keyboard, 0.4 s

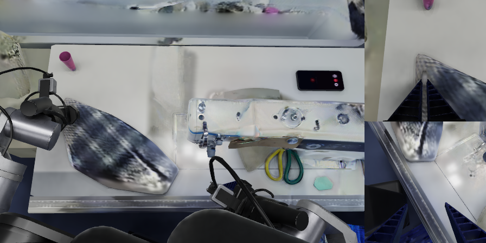R 121 843 42, -51 81 28, 48 0 88, 70. L -337 904 311, -4 87 49, 100 -1 9, 9. Camera 927, 3 95 30, 100 -3 0

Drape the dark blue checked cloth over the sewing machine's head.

R> a68 f2 q11 x8 L> d66 f1 w64 e19 x9
